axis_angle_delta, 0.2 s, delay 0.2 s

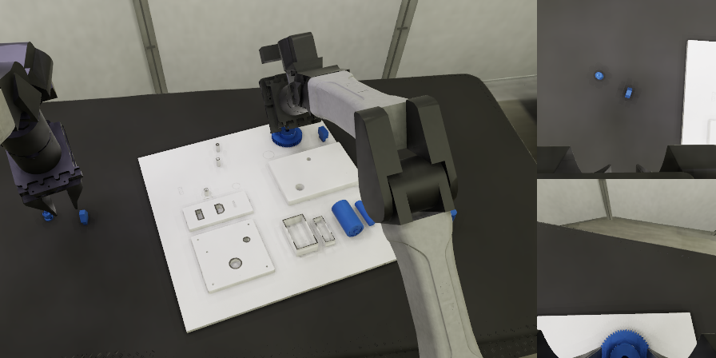R 605 -156 35, 70 11 -70, 15 -99 0, 48. L 376 220 142, 34 9 -94, 26 -96 0, 26. Camera -121 -5 711, 66 -10 -75, -16 -99 -1

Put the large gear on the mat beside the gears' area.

right position: -0.2 0.0 -0.5; rotation: -0.01 0.97 0.26 0.8; gripper: 4.8
left position: 0.0 0.0 0.0; rotation: -0.18 0.33 -0.93 0.1; gripper: 2.6
